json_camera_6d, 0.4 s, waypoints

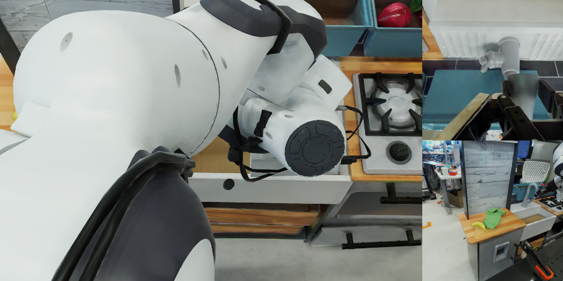R 112 -91 891, -1 -30 95, -100 4 0, 36. Camera 922, 0 -41 -91
{"arm": {"position": [0.112, -0.091, 0.891], "rotation": [0.035, 0.954, 0.298, -0.999, 0.036, 0.001], "gripper": 0.036}}

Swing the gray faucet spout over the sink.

{"arm": {"position": [0.125, -0.091, 0.892], "rotation": [0.125, 0.943, 0.308, -0.985, 0.155, -0.072], "gripper": 0.001}}
